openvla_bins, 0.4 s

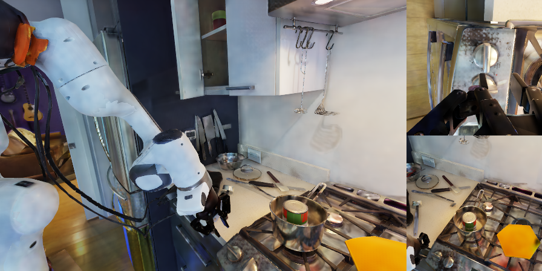R 54 281 601, 40 82 41, 74 -55 38, 34. Camera 555, -7 -97 -24

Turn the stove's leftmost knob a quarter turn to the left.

128 129 128 128 128 128 98
